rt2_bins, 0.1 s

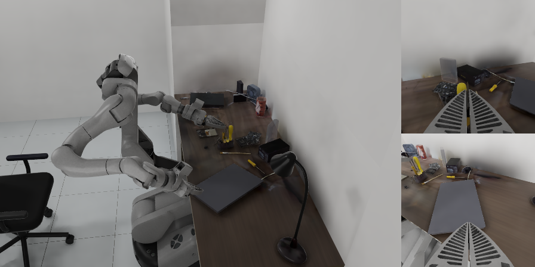R 287 -401 141, 66 35 -67, 47 -88 0, 0. L 487 101 140, 89 -33 -32, -35 -94 0, 2. Camera 122 -1543 1239, 12 82 -56, 99 -14 0

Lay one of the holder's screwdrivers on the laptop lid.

0 128 128 128 128 128 128 255 127 127 131 131 125 122 255
